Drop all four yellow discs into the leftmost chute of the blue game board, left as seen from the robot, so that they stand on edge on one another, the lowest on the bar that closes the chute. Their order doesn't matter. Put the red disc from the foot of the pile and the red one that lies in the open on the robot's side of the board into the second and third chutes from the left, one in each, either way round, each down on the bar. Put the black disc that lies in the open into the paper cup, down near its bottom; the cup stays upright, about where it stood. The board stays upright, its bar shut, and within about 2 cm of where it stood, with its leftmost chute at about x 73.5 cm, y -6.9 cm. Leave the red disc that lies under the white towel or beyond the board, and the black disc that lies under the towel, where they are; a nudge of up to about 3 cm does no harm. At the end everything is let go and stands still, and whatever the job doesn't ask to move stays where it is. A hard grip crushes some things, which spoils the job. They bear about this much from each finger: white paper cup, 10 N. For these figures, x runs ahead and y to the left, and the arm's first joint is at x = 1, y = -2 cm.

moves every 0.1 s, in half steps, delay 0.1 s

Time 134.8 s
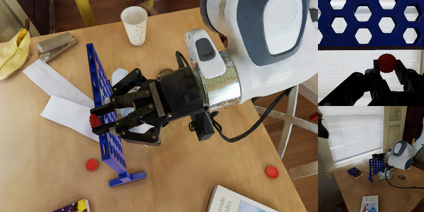C564 R473575283405520475526500403030e576480374

R504496502
R502496504
R502496504
R502494504
R502494504
R502496504
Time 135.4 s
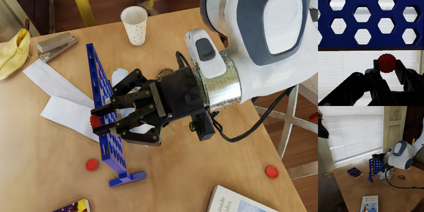C564 R473575283405520474526500403030e576479374

R502498504
R502500504
R502502504
R502502504
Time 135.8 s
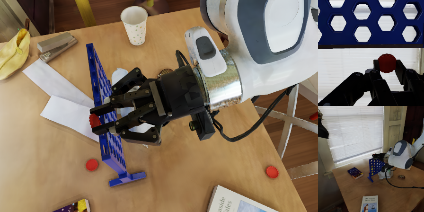C564 R473574283405520474526500403030e576479374

R502502504
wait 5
R496506500
R494512500
R494512500
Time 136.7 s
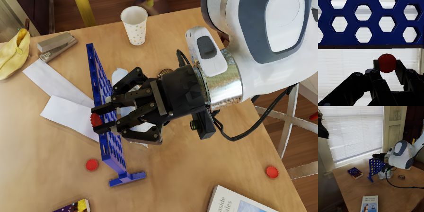C564 R474574284405520474526500403030e577479374

R494514498
R494516496
R496516494
R494516494
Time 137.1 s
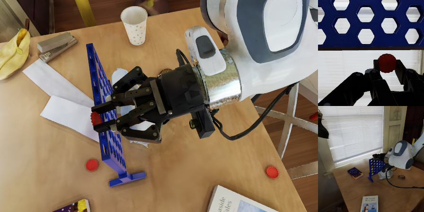C564 R473575285405520475526500403030e577479374

R494514492
R492514492
R492512492e472516507
R490512490e470516507
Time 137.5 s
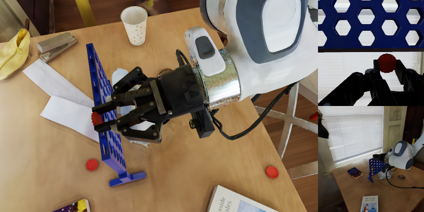C564 R473575285406521475526500403030e576479374

R492512492
R494514492
R500512490
R506510490
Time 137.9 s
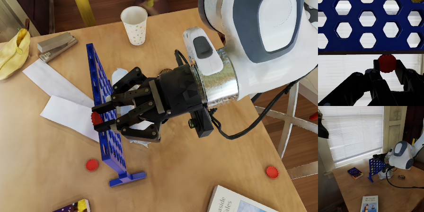C564 R473576285406521474526500403030e575480375

R504508492
R504508492
R500506492
R500506492
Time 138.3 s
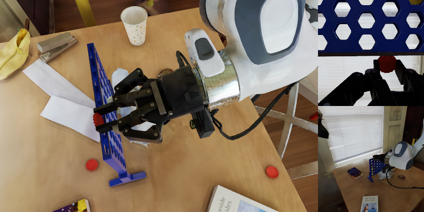C564 R474577285406521474526500404030e575480375

R500506492
R500506492
R500506492
R498506494
R498504496
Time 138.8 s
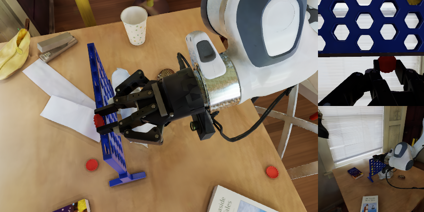C564 R474577284405520474526499403030e574480375

R496502498
R496500498
R496498498
R496498498
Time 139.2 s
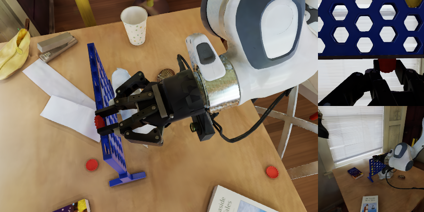C564 R474578284405520474526499403030e573481375

R496498498
hold
hold
hold
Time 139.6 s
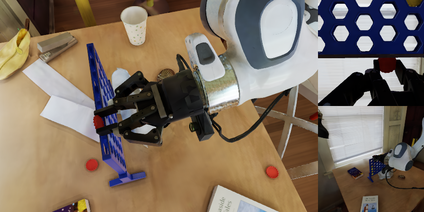C564 R474577284405520475526500403030e573481375

hold
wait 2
R502500500500500498517
R502500500500500498517
R500500500500500498517
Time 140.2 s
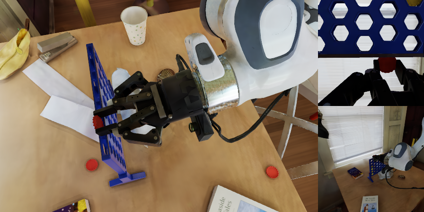C564 R473577284405520475526500403034e573481375

R500500500500500498510
R514498503
R526494507
R552492512
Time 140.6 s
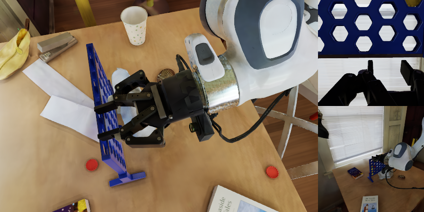C564 R474578284406520474526500404047e574481375

R577490519
R597492524510502494500
R607494528516504487500
R605494528519504485500
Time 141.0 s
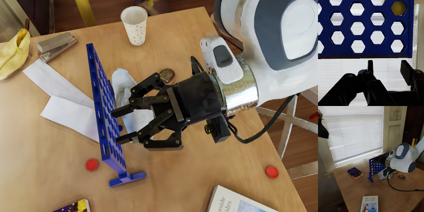C564 R483579283407525474527500404047e578478374

R605496526523504481500
R605502526525504479500
R589502523523504481500
R589506521523504479500
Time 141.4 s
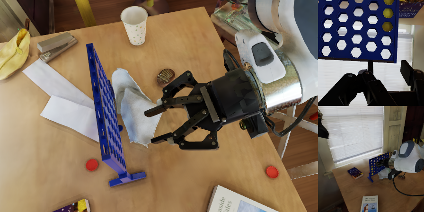C564 R497581283410539479526507404047e588474374

R591512521523504475500
R583514519521506477500
R585516517519506477500
R589522517519508475500
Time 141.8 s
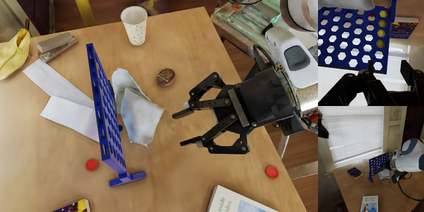C564 R510584283417553484526513404047e596471373

R585522517519508475500
R587526515519508473500
R587528515517508471500
R581530515515508473500
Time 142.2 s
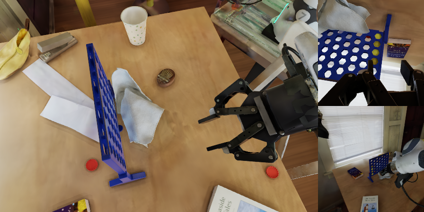C564 R522588282426567492526517405047e600470373

R583534515513508471500
R585538513513508469500
R579538513513508471500
R580544509511508470500
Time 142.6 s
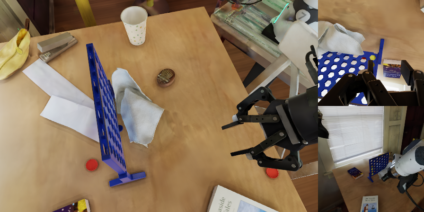C564 R535593281438578498526518405047e601470372

R582550509511510466500
R578554509511510466500
R578558505509510464500
R580560501507510464500
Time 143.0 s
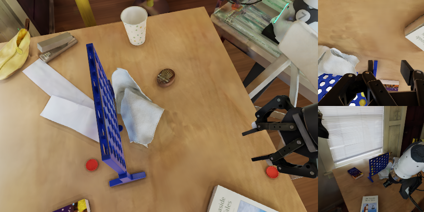C564 R546599280452588501526516405047e600471371

R572556499507508466500
R574562497505508462500
R576566495503508460500
R568562493503506462500
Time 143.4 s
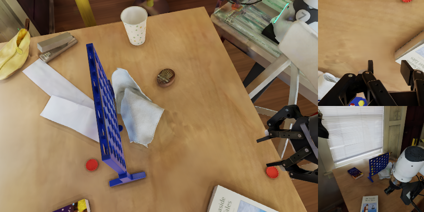C564 R557606279468595503526511404047e593473370

R568568491501506460500
R568574487498506458500
R562570490497504462500
R552572492497504468500e427546479
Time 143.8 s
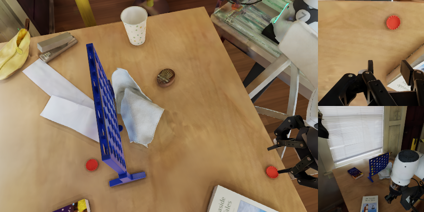C564 R567615276485599501526505404047e583477368

R540570497499504476500
R532564499501504482500
R528556499504502488500
R524546499504500492500
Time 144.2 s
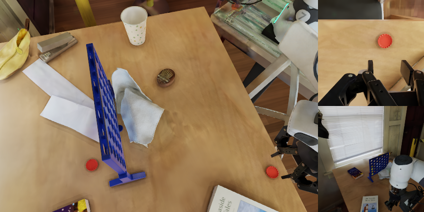C564 R572623275498600499525499403047e574483366

R516538501
R510534504
R504532506
R502532508
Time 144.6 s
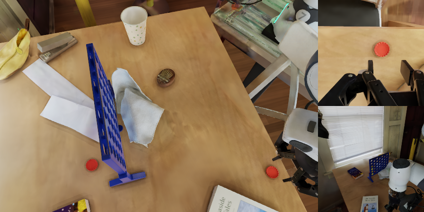C564 R575627274501600498526498404047e570486364

R502532508504504502500
R504532508504506504500
R504526508504506504500
R504520508504506504500
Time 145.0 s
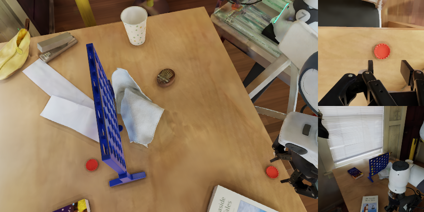C564 R575630274502600498527498404047e569488363

R502514508504504504500
R500512510504504504500
R498512510504504504500
R500510510504504502500
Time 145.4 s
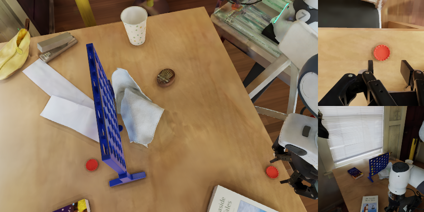C564 R575632273501600499526498404047e569489362

R500506508
R500502506
R498500506
R498500504
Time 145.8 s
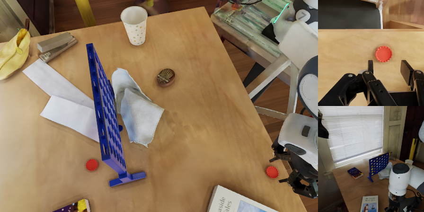C564 R575632274501600499525499403047e569489361

R500500504
R500500504
hold
hold
hold
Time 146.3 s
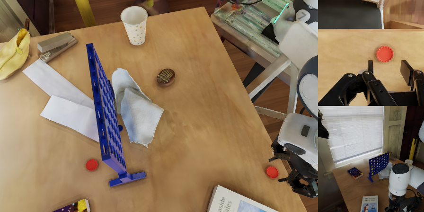C564 R575633275501600500525500403047e569489361

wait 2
R502514498
R502526498
R502530498
R502532496
R500532492
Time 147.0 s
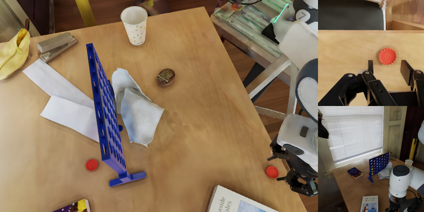C564 R575635276500600501525501403047e568490360

R500528490
R500522488
R502520488
R502520488
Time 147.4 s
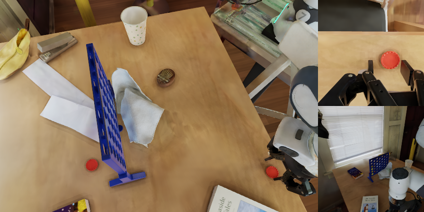C564 R575639276500600502525502403047e567492358

R502518488
R502518488
R502518488
R502514488
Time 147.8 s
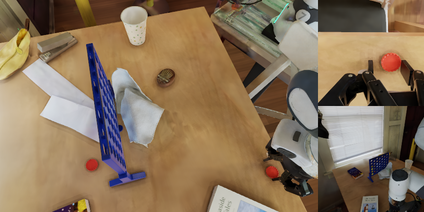C564 R575641276500600503525503403047e566494357

R502510488
R502506488
R500504488
R500502490
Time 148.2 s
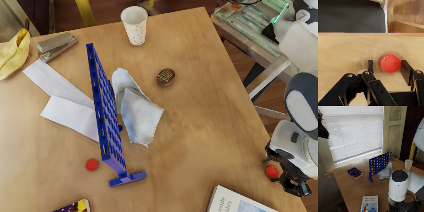C564 R575642275500600502525502403047e565495356

R500502494
hold
hold
hold
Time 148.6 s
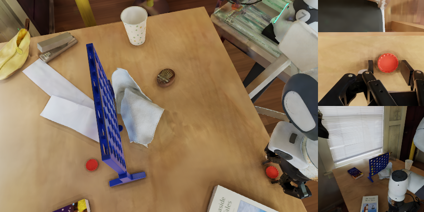C564 R575642274501600500525500403047e565495356

hold
R500498502500500502460
R500498502500500502460
R500498502500500502460
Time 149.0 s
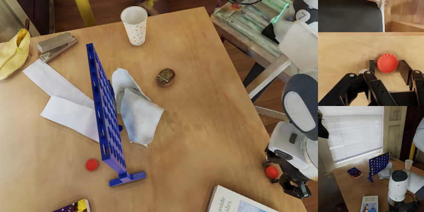C564 R575642274501600500525500403040e565495356

R500500502500500500466
R500494504500500500470
R500494504500500500470
R500482504500500500470
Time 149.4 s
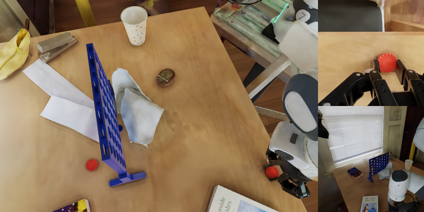C564 R575642274500600500525500403030e565495356

R500468506
R500442506
R500418508
R497384516
R495362526506498502490
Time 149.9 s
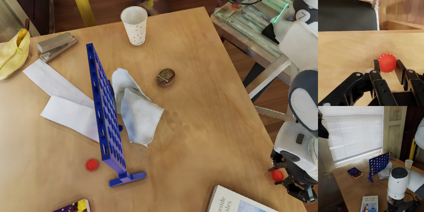C564 R576636271502600497523497403030e567492359

R491346536508496506490
R488340544508496508490e633392579
R478342553507494518490e679388571
R472364553505496522490
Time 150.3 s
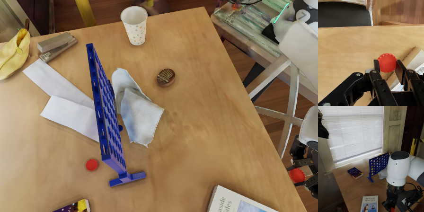C564 R576614268503600495522494403030e576482368

R468402561509496528490
R465436569511496532490e616452546
R459454568511496534490e546476554
R448436562505498538490
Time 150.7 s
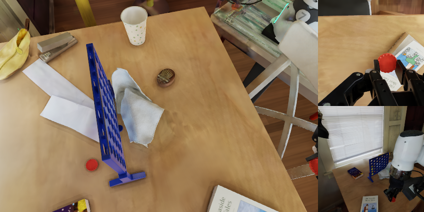C564 R573595271492599493524495403030e594471377

R430410555498500542490
R422386549492502542490
R408382551488502542490
R400388556488502542490
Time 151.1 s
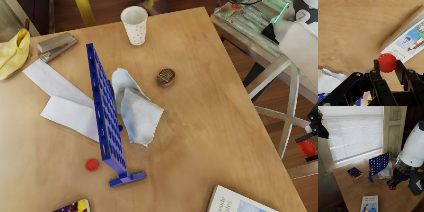C564 R562583276468594492526500403030e593470388

R402414556490502540490
R410436555491502536490
R416450551493502534490e493514568
R444470542497502524490e496510548
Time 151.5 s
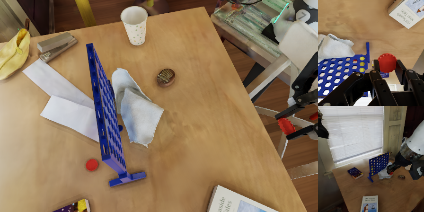C564 R546570281449585485526498403030e590472402

R441476538499502524490
R433478539497502526490
R418476543497502532490
R437482536499502524490
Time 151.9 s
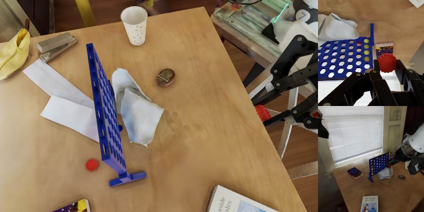C564 R536566284439577482526498403030e589473407

R435488534497502524490
R431490531495500526490
R415490531495500530490
R435498526497500522490
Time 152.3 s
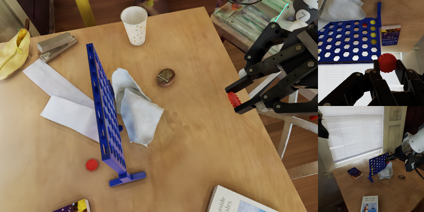C564 R525562288429567480526498403030e590474409

R431506527499502522490
R423508523497502526490
R409510523497502532490e510488460
R429512521499502524490e509490464
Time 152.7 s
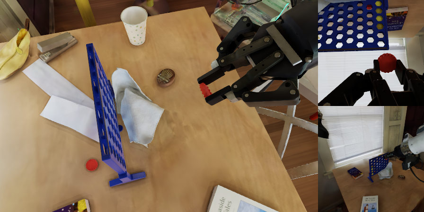C564 R515561291421557477526498403030e590473409

R425514517499502524490
R420512509497500526490
R406514506495500532490
R424510503499502524490
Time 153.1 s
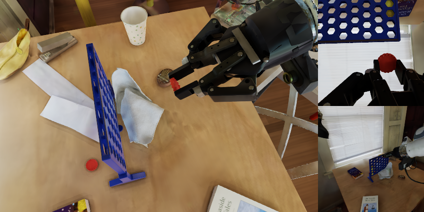C564 R504563294414545475526497404030e591472404

R422512499499502526490
R418514493499502530490
R404518494497502534490
R422512495501502528490
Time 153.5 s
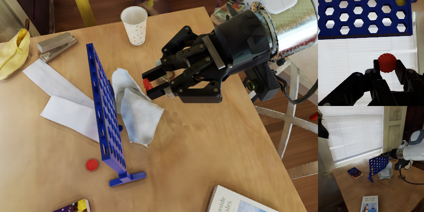C564 R494566295410535474526495404030e593471392

R423512487505502526490e603522270
R429516483507502522490
R429526487507502518490
R434538494506502512490e479534409
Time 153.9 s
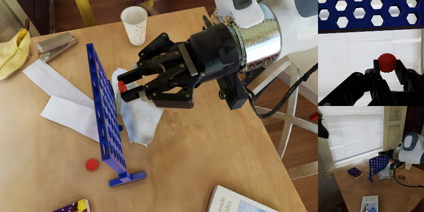C564 R484566294407524473527496404030e603471370

R440540502504502508490
R454526506502502506490
R462518503
R468512499
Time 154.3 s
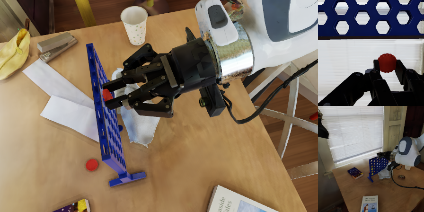C564 R478571293406521474527500404030e600474361

R470512495
R470514497
R470514497
R468516497
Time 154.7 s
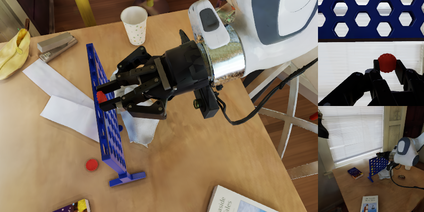C564 R475572293406521474527499404030e597475361

R472514497
R476512499
R482508501
R484506501
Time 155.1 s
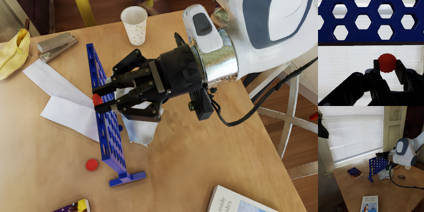C564 R473573292406521474527500404030e595476360

R486504501
R486504501
R488504502
R492504500
